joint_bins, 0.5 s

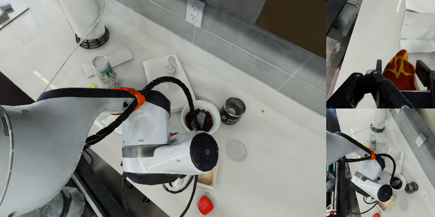R joints 2 -11 -27 -154 17 128 25, 328 -77 133, -11 39 -91, 89 45 9, 51. Camera 242 -236 820, 29 33 -90, 75 -66 0

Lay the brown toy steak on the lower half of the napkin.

148 129 145 122 145 139 137 31
